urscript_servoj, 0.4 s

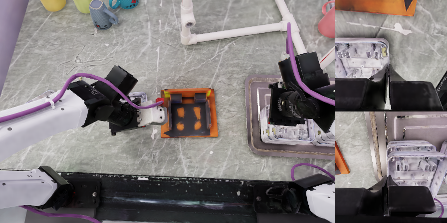R joints 18 66 43 -48 8 20, 204 -252 90, 36 -4 -93, -7 -100 1, 2. L joints -36 85 41 -32 15 46, 194 137 26, 5 -37 -93, -99 -11 -1, 2. Camera -2 7 706, 34 3 -94, 3 -100 -2
servoj([0.3083, 1.1542, 0.7514, -0.8387, 0.1412, 0.3487]) # right
rq_move(248) # right
servoj([-0.6221, 1.4790, 0.7174, -0.5525, 0.2675, 0.7949]) # left
rq_move(248) # left

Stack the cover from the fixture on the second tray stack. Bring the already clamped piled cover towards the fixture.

servoj([0.3042, 1.1670, 0.7130, -0.7580, 0.1311, 0.3195]) # right
rq_move(255) # right
rq_move(255) # left
